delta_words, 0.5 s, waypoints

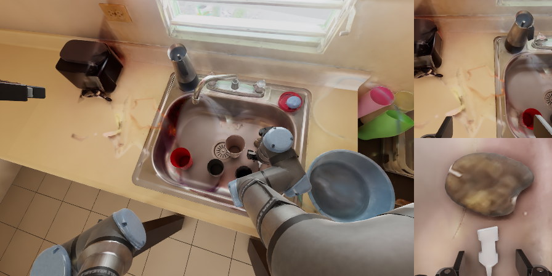R 146 807 169, 1 100 1, 97 0 -26, 59. L -393 254 209, 11 87 48, 97 1 -25, 88. Camera 823, -12 94 33, 99 12 0

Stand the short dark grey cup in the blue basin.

R left 2 up 51 near 3 tipaway 0 close 1
